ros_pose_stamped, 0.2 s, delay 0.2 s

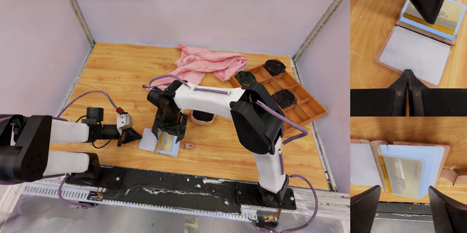R 173 59 44, 0 9 -100, -10 -99 -9, 70. L 175 176 24, 27 -89 -37, -95 -30 3, 0. Camera -116 -3 714, 50 5 -86, 11 -99 0
right_pose: {position: {x: 0.1733, y: 0.0591, z: 0.0437}, orientation: {x: -0.998, y: 0.051, z: 0.000, w: 0.043}}
right_gripper: {position: 0.0696}
left_pose: {position: {x: 0.1751, y: 0.1756, z: 0.0244}, orientation: {x: 0.673, y: -0.481, z: 0.445, w: 0.344}}
left_gripper: {position: 0.0000}

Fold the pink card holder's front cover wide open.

right_pose: {position: {x: 0.1724, y: 0.0573, z: 0.0365}, orientation: {x: -0.998, y: 0.038, z: -0.001, w: 0.044}}
right_gripper: {position: 0.0701}
left_pose: {position: {x: 0.1775, y: 0.1780, z: 0.0111}, orientation: {x: 0.675, y: -0.482, z: 0.450, w: 0.330}}
